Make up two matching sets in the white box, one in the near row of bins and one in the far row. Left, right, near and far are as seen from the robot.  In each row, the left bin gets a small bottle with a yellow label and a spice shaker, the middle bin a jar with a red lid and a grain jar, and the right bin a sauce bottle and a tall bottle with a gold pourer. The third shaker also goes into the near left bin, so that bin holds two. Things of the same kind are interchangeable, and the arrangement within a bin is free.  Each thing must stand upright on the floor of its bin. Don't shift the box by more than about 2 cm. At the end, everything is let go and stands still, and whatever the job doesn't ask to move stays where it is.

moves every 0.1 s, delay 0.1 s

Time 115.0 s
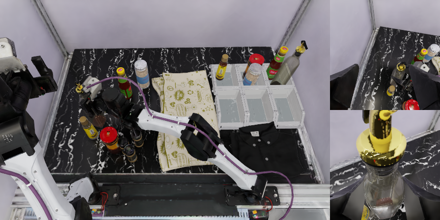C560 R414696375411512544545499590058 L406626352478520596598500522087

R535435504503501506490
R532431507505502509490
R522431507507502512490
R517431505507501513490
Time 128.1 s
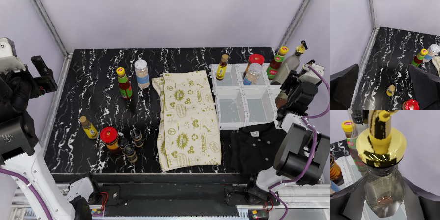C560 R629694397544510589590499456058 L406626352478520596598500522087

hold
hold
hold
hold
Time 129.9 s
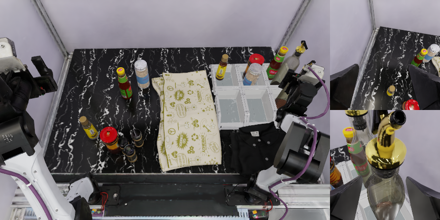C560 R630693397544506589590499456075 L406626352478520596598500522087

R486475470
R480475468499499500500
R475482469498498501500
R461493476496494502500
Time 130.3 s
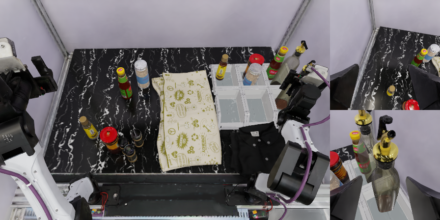C560 R626683389544505590590499456075 L406626352478520596598500522087

R448498483495491502500
R430505493495486502500
R423509499495485502500
R420513503495485502500
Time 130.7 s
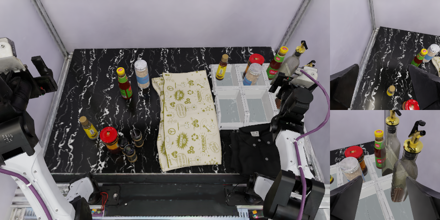C560 R608678385532504595595499468075 L406626352478520596598500522087

R422514506495486502500
R424513507496487502495
R426511508497487501495
R426510510497488501494
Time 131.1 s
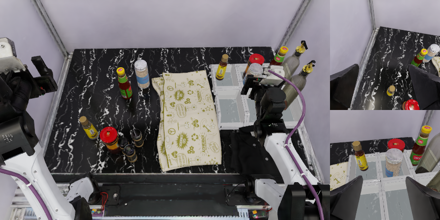C560 R579680388509507599600499491073 L406626352478520596598500522087

R426507512499488500500
R425498514502487501500
R424486517505487502500
R422478519507487504500
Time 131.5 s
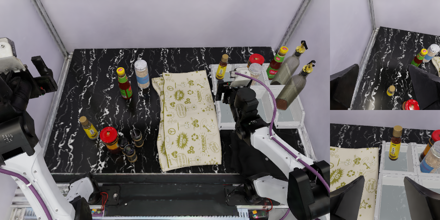C560 R553690390489516598599497512069 L406626352478520596598500522087

R420476519508486504500
R418479518507486505495
R418482518506485505495
R417482518506485505495
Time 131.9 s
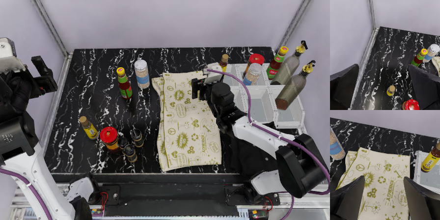C560 R526689394471515594595497530066 L406626352478520596598500522087

R415482517506483505500
R412482515505482505500
R410483514505480504500
R408484512504479504500
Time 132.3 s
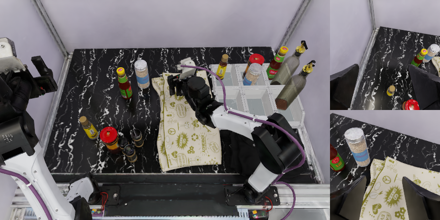C560 R501690399456514589589498545063 L406626352478520596598500522087

R408486510504479503500
R412489507503479502495
R415492504502480501495
R428495500501482499500
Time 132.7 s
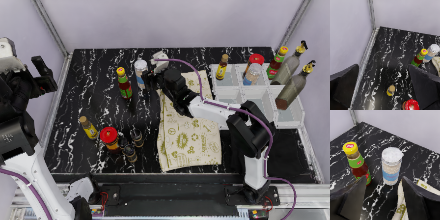C560 R474687404439509579579500561060 L406626352478520596598500522087

R439496499500485498500
R456498496500488498500
R467497497500491498500
R480499496500494498500
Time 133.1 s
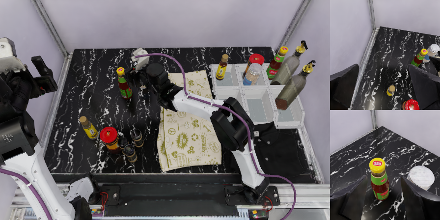C560 R456687405429508569570501572058 L406626352478520596598500522087

R488498497501496498500
R492498496501497498500
R493497497
R493496497
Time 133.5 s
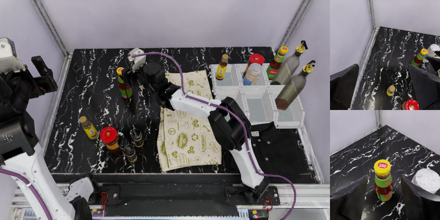C560 R454688405427510567568501574058 L406626352478520596598500522087

R493495498
R494495498
R496497498
hold
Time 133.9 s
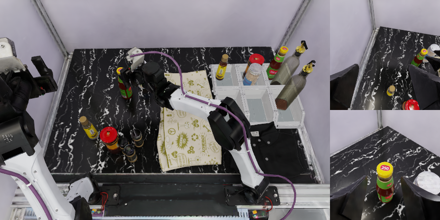C560 R452686404426509566567499575058 L406626352478520596598500522087

hold
hold
hold
hold
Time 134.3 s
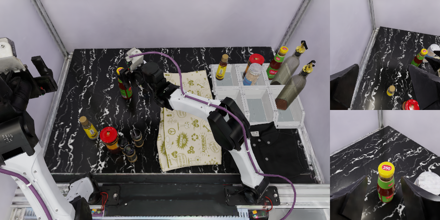C560 R452686404425510566566499575058 L406626352478520596598500522087

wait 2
R496504506
R491508511
R487515516
R485521517
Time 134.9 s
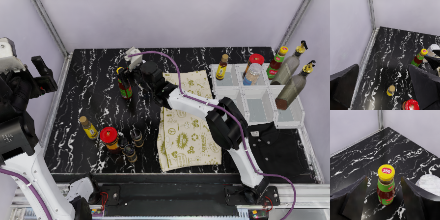C560 R450687406425509566566499575058 L406626352478520596598500522087

R487522516
R489519514
R492513511
R494507509
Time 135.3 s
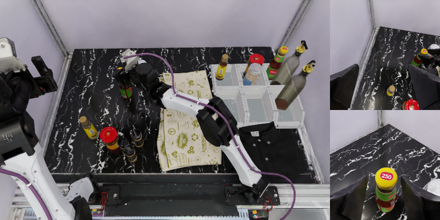C560 R445695410425510566566499575058 L406626352478520596598500522087

R497502506500501501494
R499500504500501501494
R501499502500501501492
R501499502
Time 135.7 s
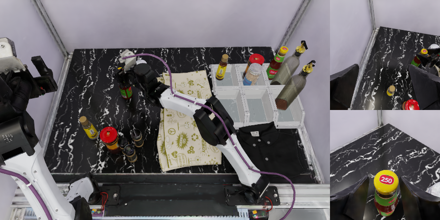C560 R444697412425510566566499575052 L406626352478520596598500522087

R501499502500500501493
R501499502500500501495
R501499502500500501492
R501499502500501501495
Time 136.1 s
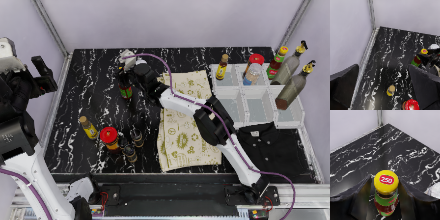C560 R444697412425510566566499575044 L406626352478520596598500522087

R501499502500501501460
R501499502500501501460
R501499502500500501468
R500499501500500501468
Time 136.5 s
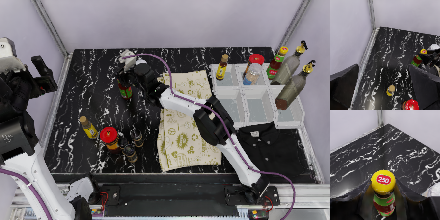C560 R444697412425510566566499575033 L406626352478520596598500522087

R500499501500500501468
R500487498502500502490
R503475498504500505490
R505459495504500504490
R508442493504500504490
R513432488502500502490
R519422484500500500490
R518423484
R514424487504500505490
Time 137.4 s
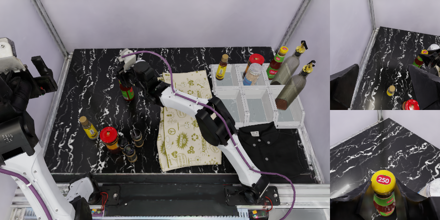C560 R445697410426518565566499575033 L406626352478520596598500522087

R508424491508500509490
R506422494510500511490
R505422495510500511490
R505422495510500511490
